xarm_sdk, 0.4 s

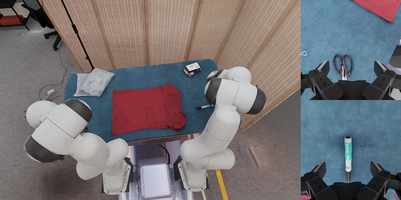R 449 -467 82, -4 21 -98, -98 -20 0, 85. L 262 514 119, 21 -33 -92, -81 -59 3, 85. Camera -161 23 1167, 51 -1 -86, -3 -100 -1
right.set_servo_cartesian([449.0, -467.4, 82.0, -179.9, 12.2, -78.2])
right.set_gripper_position(849)
left.set_servo_cartesian([262.0, 514.2, 118.9, 178.0, -23.0, -53.2])
left.set_gripper_position(849)

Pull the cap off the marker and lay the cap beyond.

right.set_servo_cartesian([449.0, -463.7, 68.7, -179.9, 12.2, -78.2])
right.set_gripper_position(450)
left.set_servo_cartesian([262.0, 514.2, 118.9, 177.9, -22.9, -53.2])
left.set_gripper_position(850)
